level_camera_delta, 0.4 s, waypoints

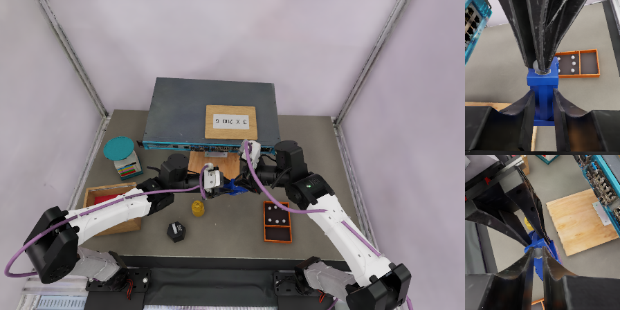R 33 684 381, -85 42 32, 36 2 93, 11. L 10 733 386, 97 22 12, 7 25 -96, 22. Camera 964, 2 82 57, 100 -3 0

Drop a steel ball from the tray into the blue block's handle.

R502504499499501500493 L500499500500500500478
